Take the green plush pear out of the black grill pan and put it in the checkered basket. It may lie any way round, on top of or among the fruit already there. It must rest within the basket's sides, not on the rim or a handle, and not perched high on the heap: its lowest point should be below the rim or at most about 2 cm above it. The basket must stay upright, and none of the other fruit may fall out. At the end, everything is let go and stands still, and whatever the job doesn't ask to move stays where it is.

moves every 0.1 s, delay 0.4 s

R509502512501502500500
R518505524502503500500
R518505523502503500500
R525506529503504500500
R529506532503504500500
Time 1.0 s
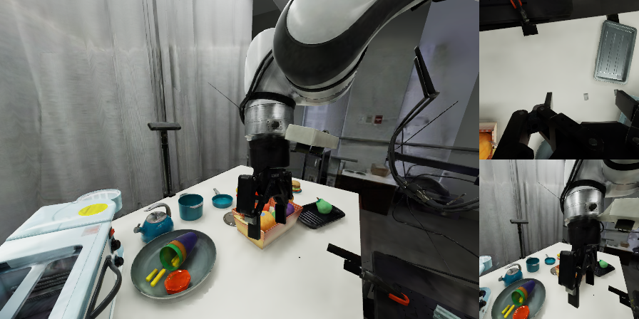C516 R512550317504596471433481429087e615444296

R534507537504504501500
R529504530504503501500
R530505530504503501500
R531505531504503501500
R534507535505504501500
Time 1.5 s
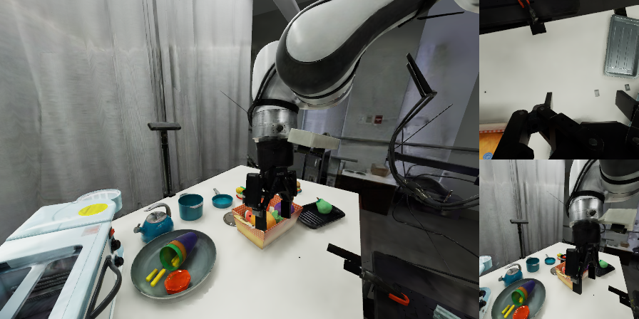C516 R518553327504596471428483433087e616444296

R529505528504503501500
R530506529504503501500
R531506530504503501500
R534507535505504501500
R529505528504503501500
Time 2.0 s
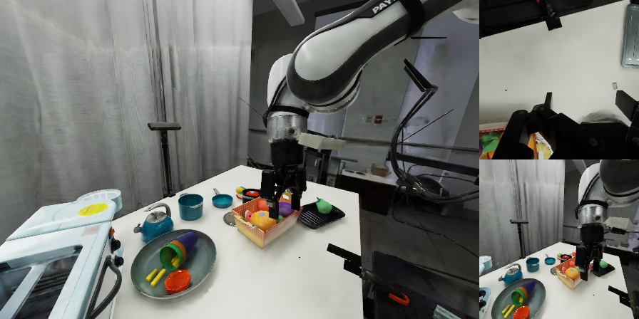C516 R527555339503596474424485437087e619443297

R529506528504503501500
R530506530504503501500
R534508534505504501500
R528506527504502501500
R529507527504503500500
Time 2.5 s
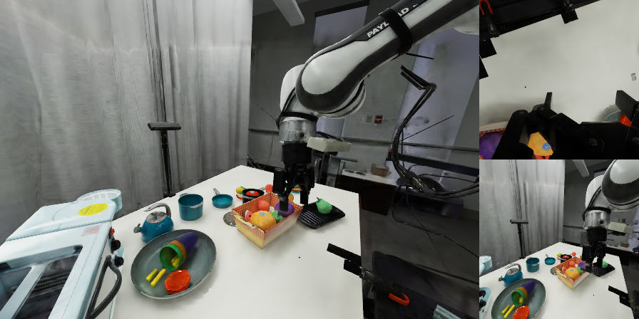C516 R536558350502597476420487441087e620443297

R529507529504503500500
R532509534505504500500
R527507527504502500500
R528509528503502500500
R528511530503503500500
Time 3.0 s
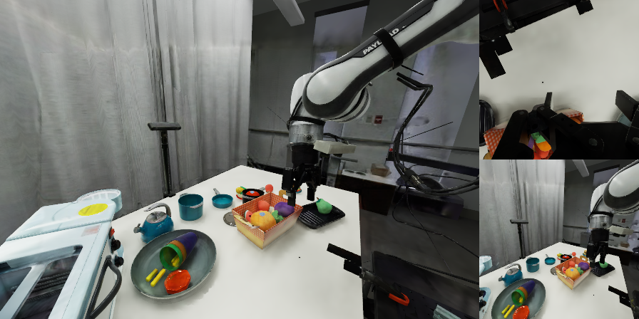C516 R545561360501598479417489445087e621443298

R531513535504504500500
R525512528503502500500
R526512529503502500500
R526513531503503499500
R530514536504504499500
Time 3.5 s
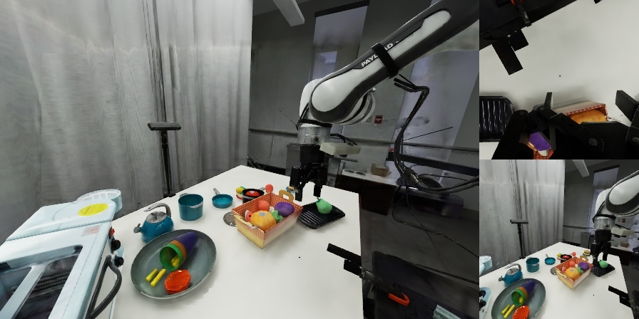C516 R554563372500598483414491450087e622443299

R524511529503502499500
R525511531503502499500
R525511533503503499500
R528512539504503499500
R523510532503502499500
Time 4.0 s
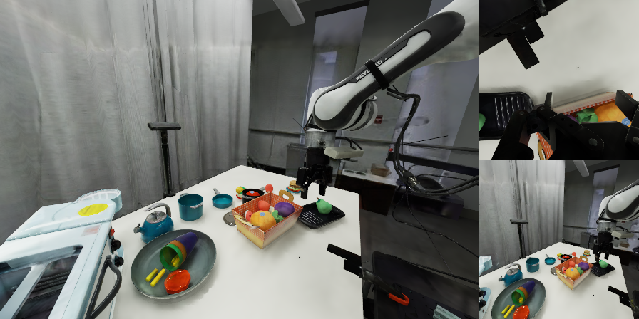C516 R564567382499599486411492455087e621444303

R525511533503502499500
R525512534503503499500
R529514539503503499500
R524511531503502499500
R524512533503502499500
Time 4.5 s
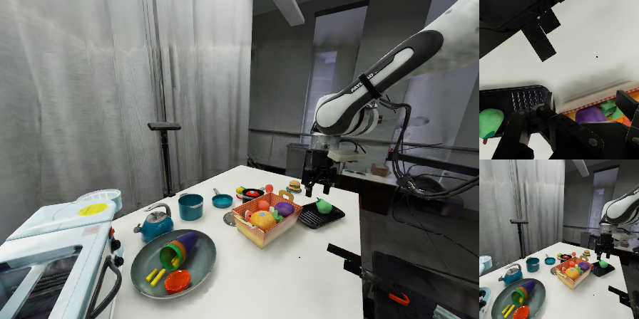C516 R572571392499599488409494460087e619445308

R524513534503503499500
R527514538503504499500
R522512531502503499500
R523513532502503499500
R523514534502503500500
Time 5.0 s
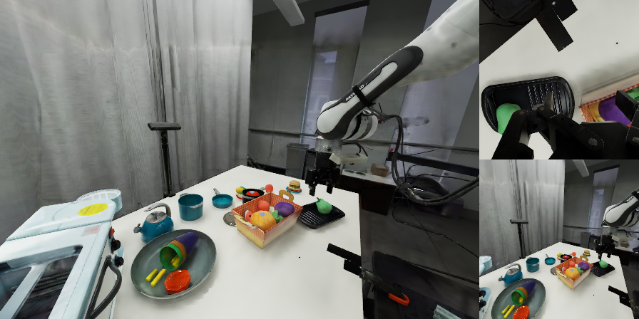C516 R581575403499600492406496465087e616446314

R526516538503504500500
R521513531502503501500
R522515532502503500500
R522516534502503500500
R525517538503504500500
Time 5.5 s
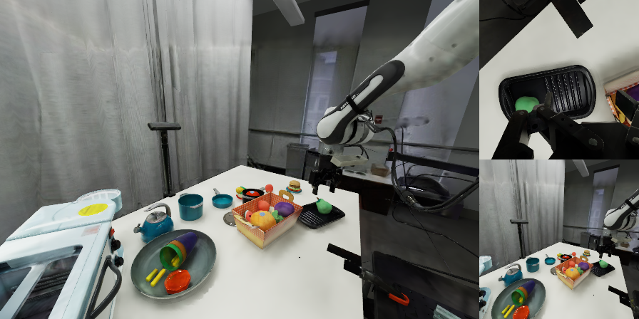C516 R590579414500600495405498470087e614449321

R520514531502503501500
R521515531502503501500
R519514530502503501500
R519513529502503500500
R515511524
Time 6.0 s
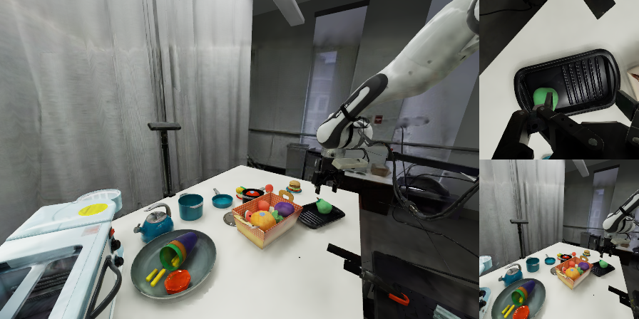C516 R599585425500600497403500476087e611452329

R513510521
R511509519
R510508517
R509507515
R508506513
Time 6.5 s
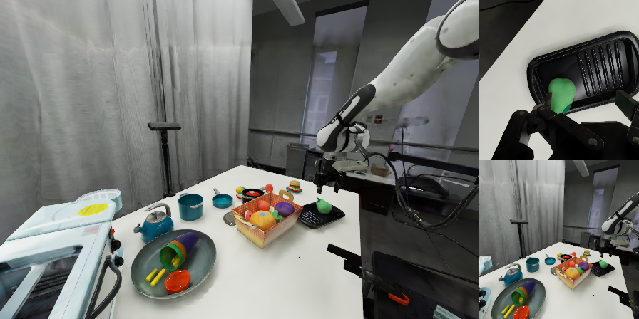C516 R605589433501600499402501480087e610456336

R506505510
R505504509
R505504508
R506504509
R505504507
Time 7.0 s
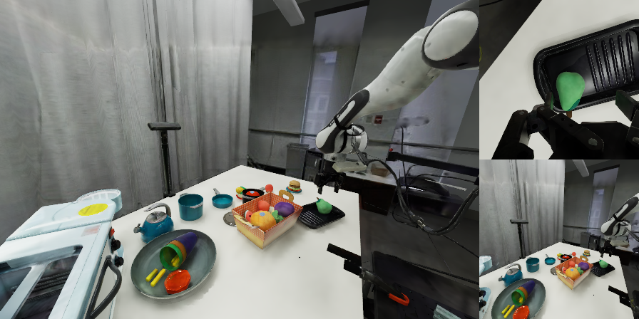C516 R608591438501600499402501480087e609459339

R503503505
R501502503
R500501502
hold
hold
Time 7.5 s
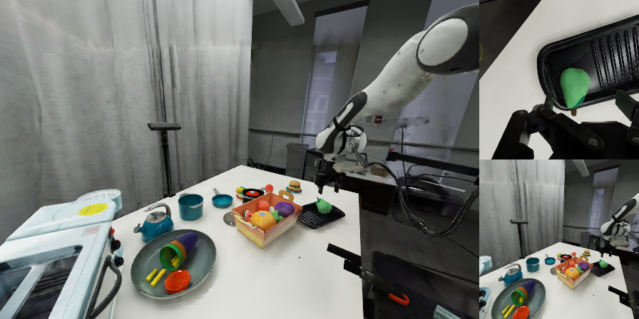C516 R610592440502600500402501480087e609460341

hold
hold
hold
hold
hold
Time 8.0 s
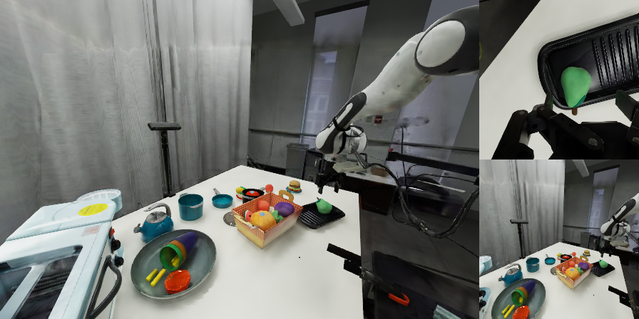C516 R610592440501600500402501479087e609460342

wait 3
R500508503500504501500
R500517506500507501500
R500525508501509501500
R500530510501509501500
R500533510502507500500
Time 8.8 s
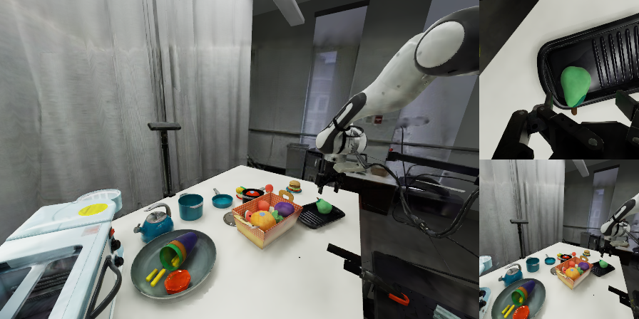C516 R610592440500600500402500480087e609461343

R500533509502506499500
R500532508502504499500
R499532507502503499500
R500528507502503499500
R500524506502502499500
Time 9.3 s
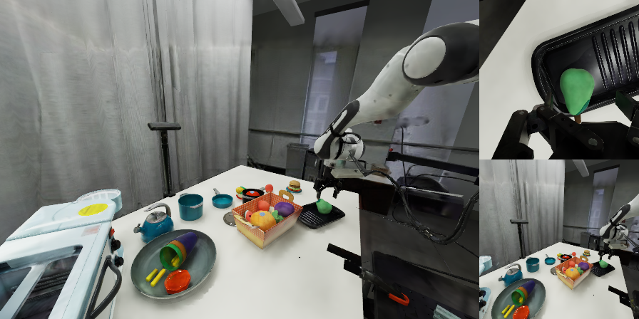C516 R610602442497600499401497486087e608465347

R501517506
R501512506
R501506505
R501502505
R501500504
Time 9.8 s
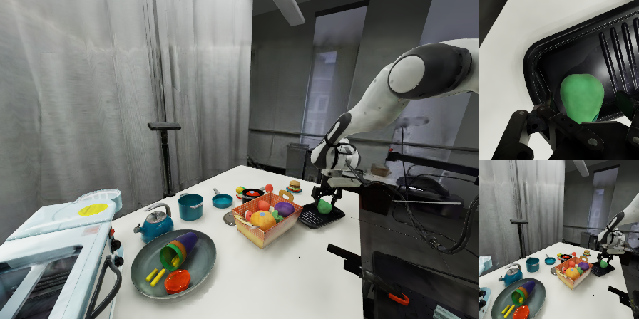C516 R609612442498600498401498488087e606471352

R501500504
R501500503502501500460
R501500503502501500460
R501501502502501499460
R500501501502500499460
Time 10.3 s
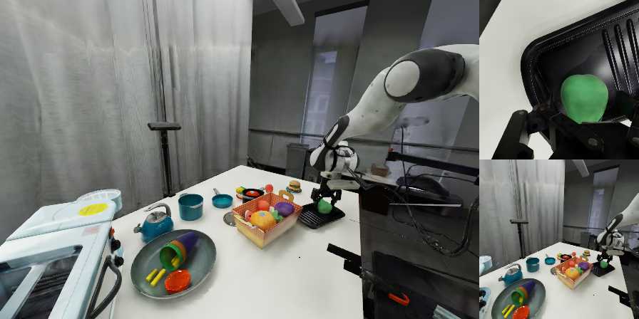C516 R609613442498600498401498488087e606472354

R500501499501500499460
R500501498500500500460
R500501497500500500460
R500501497500500500460
R500501497500500500460
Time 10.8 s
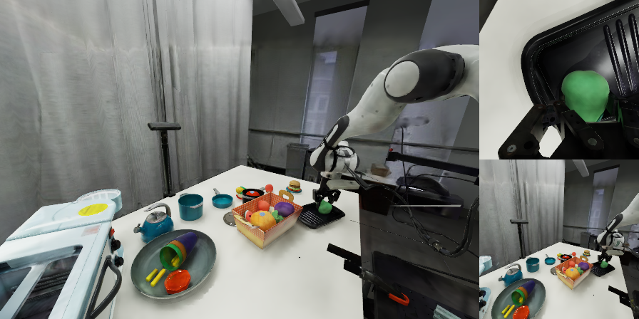C516 R609613444498600500401498489050e606472354

R500500497
R500500497
R500500497
R500500497
R500494497
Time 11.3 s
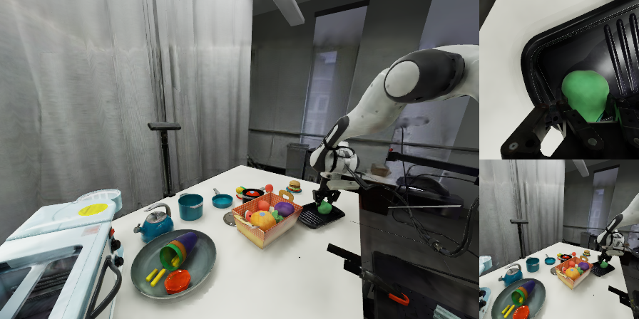C516 R609613444498600501401498489050e606471353

R500487498
R501465497499503500490
R501442498499506500490
R499421496499514500490
R497408494499521499490
R496428492499517499490
R489432487498520499490
R484434485498522499490
R488451488498518499490
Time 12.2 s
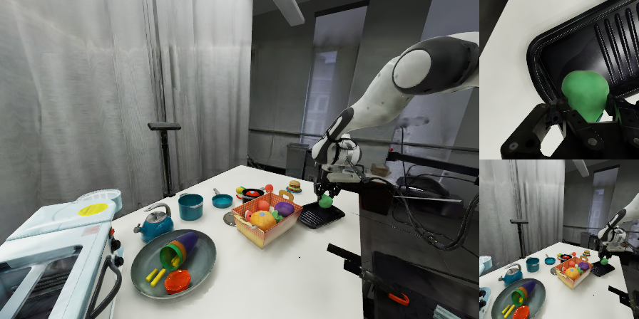C516 R609598445498600501400498499050e607466347

R493465491499511499490
R500481493499506499490
R505491495499503498490
R506493497498502497490
R504492498499501497490
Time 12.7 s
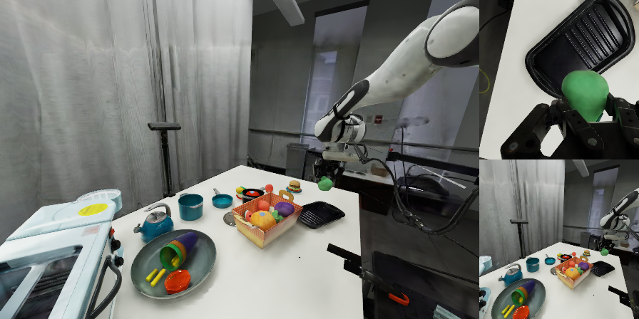C516 R603578443496600502402496520050e609457337

R502492500
R500492501
R500494501
R500497502
R500499502
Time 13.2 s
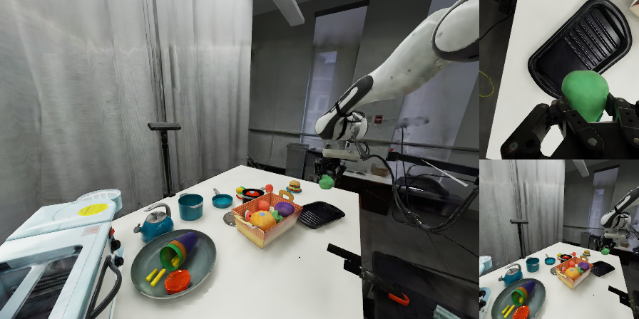C516 R605577441498600501403498523050e609456335

hold
hold
R500502501
R500502501
R500502501
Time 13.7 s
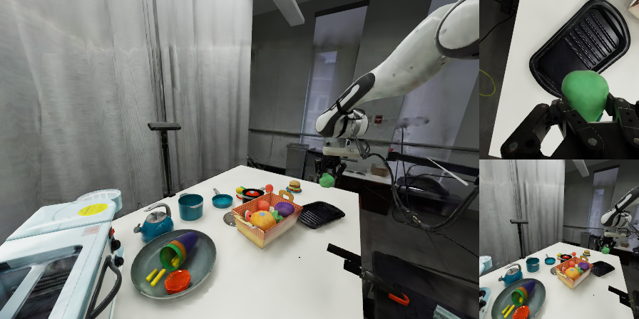C516 R605575441499600500403499523050e609455334

R500502501
R500502501
R500502501
R500502501
R493501501e498501501
R474500499500501500490e493502500
R445498495500503500490e486502497
R414496488499504500490e479502494
R388494479499505500490e473503491
R373493469499506499490e469504488
R369493458500507499490e467504486
R373493450500507498490e468504484
R384493444500507499490e471504483
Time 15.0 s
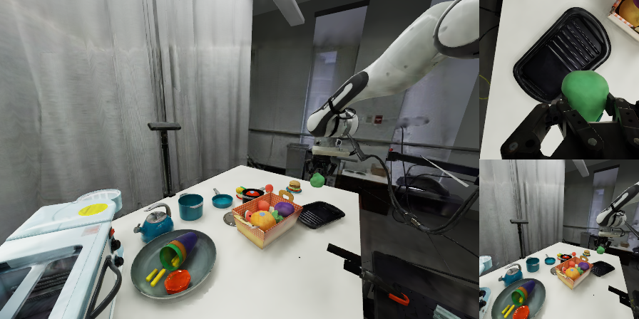C516 R584575438498600500403498526050e604456332

R401494445500507499490e475504484
R423495453500506499490e480503487
R451496468500505499490e487503491
R477498485500504499490e493502497
R494500497
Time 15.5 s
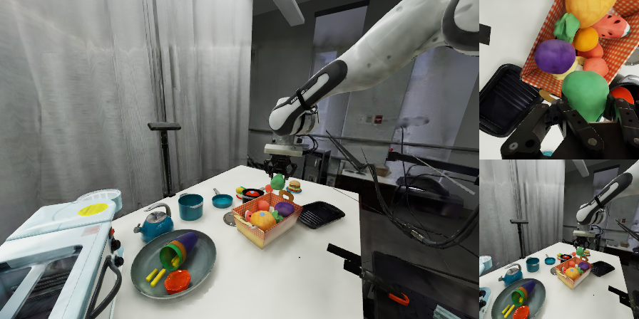C516 R534572419499600500405499532050e593457326

R502500502
R503501503
R502500502
R502500502
R501500502
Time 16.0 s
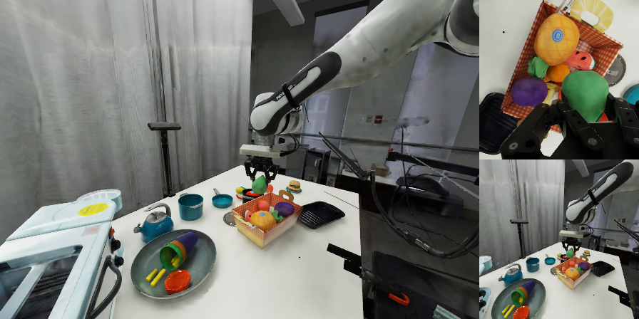C516 R521571411500600501407500536050e589457323

hold
hold
hold
R499501498
hold
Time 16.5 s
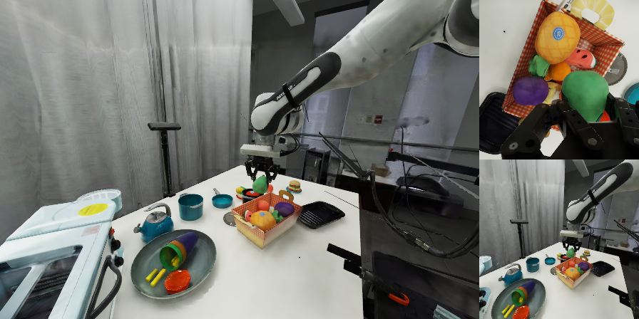C516 R522571411501600500407500537050e589457324

hold
hold
hold
hold
R501510500
R501520501
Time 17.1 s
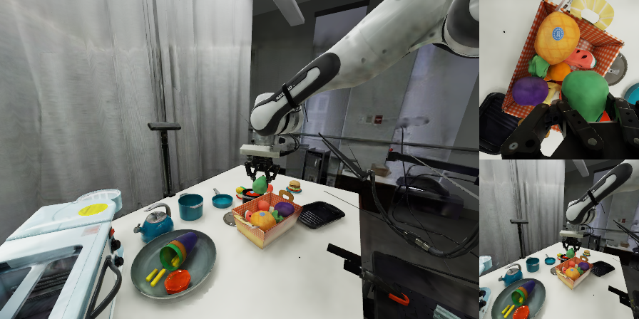C516 R521571411501600500407501537050e588458324

R501530501
R500536502500499502490
R498539502
R498538502500499503490
R497537501501499503490
R497536501501498503490
R497531501501498503490
R498526501500498503490
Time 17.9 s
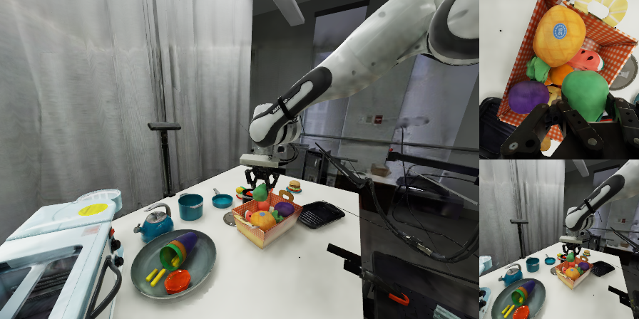C516 R522582411502600499407502538050e585461327

R498518501500497503490
R498512502501497503490
R498506502501497503490
R497502502501498504490
R498501501501498503526
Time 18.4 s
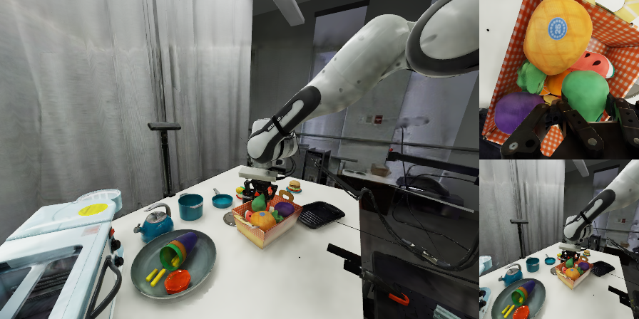C516 R522594411503600499408503538050e581465330

R498501501501498503526
R498501501501497503526
R498501501501497503520
R499501500500498503511
hold
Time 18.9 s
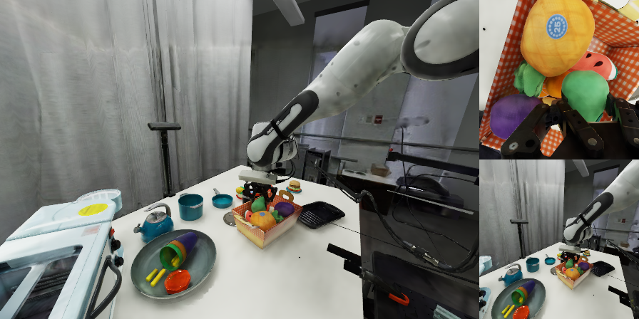C516 R522595411502600499408503538056e581466330

hold
hold
hold
R501498499
R501498499
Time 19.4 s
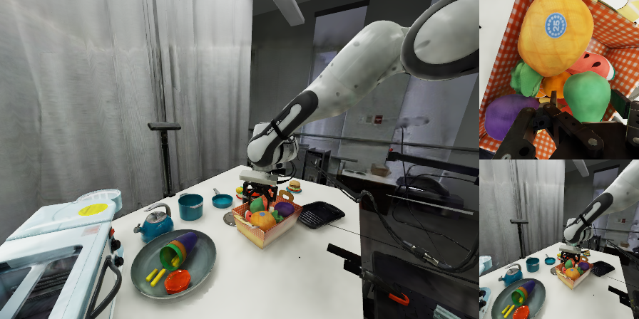C516 R521596412500600500407500536076e581466330

R501498499
R501498499
R501490499
R501482499
R501461499500500499511
R503443498500500499511
R505429497499500498509
R505421498
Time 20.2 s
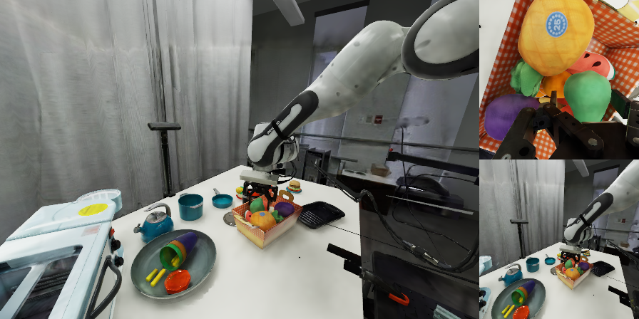C516 R521594412499600500407499536076e582465330

R505442498500501497500
R504466498500501496500
R504489498500502495500
R503502499500502495500
R503505501501502495500
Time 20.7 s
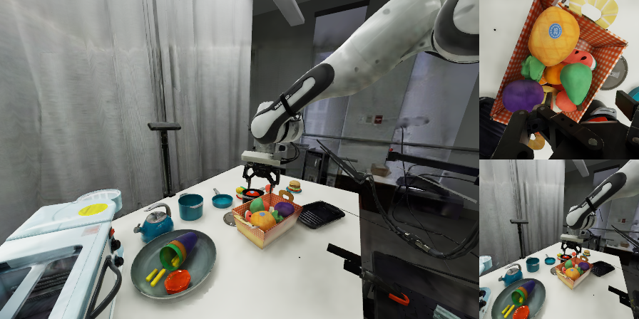C516 R521572412496600500406496535087e588459326

R503504501501502495500
R502503502501502496500
R500502502500502497500
R499500503
R498499504
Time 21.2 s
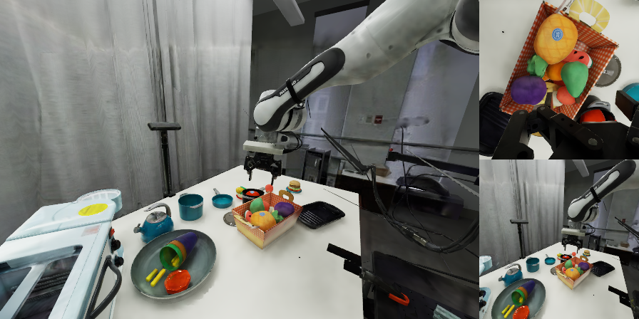C516 R522569411497600500406498535087e591456323

R498499503
R499499502
hold
hold
hold
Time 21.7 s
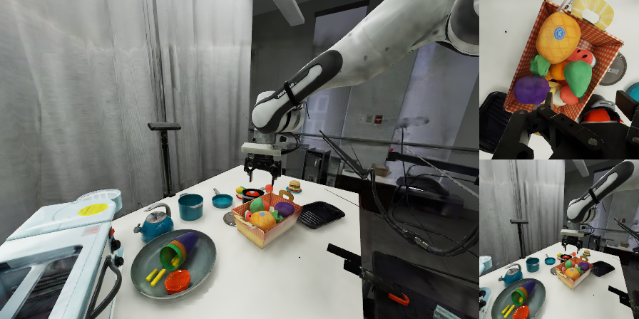C516 R522569412500600500407500536087e590457324

hold
hold
hold
hold
hold
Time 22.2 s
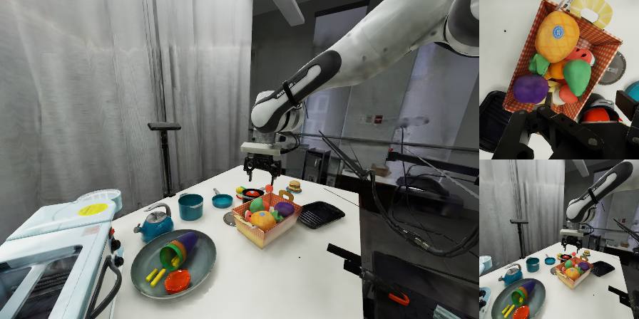C516 R522569412500600500407500536087e589457324

hold
hold
hold
hold
hold
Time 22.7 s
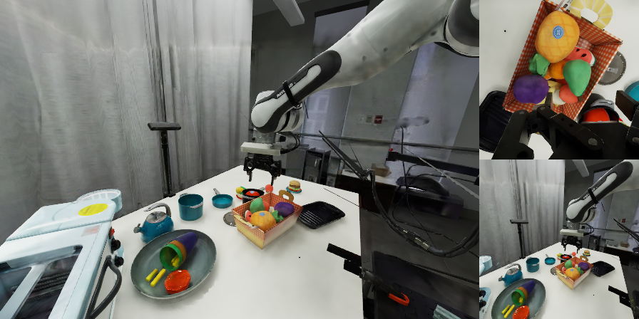C516 R522569412500600500407500536087e589457324

hold
hold
hold
hold
hold
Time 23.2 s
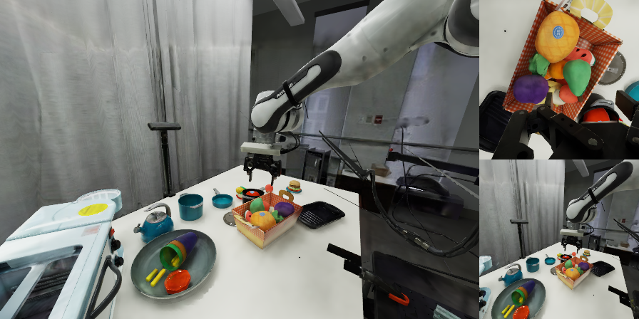C516 R522569412500600500407500536087e589457324

done
